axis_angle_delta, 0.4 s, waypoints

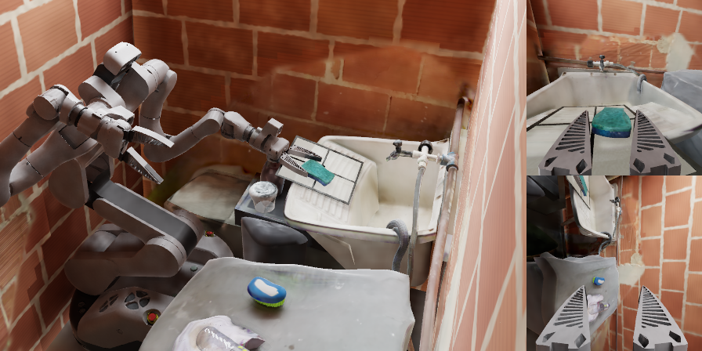R 328 -344 292, 94 -2 -35, 35 -3 94, 119. L 586 191 8, 96 -17 -22, -16 -99 3, 102. Camera 983 -1406 1088, -28 78 -56, 94 34 0

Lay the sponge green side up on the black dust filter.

left position: -1.5 0.2 1.4; rotation: 0.63 -0.77 -0.11 0.1; gripper: 10.4
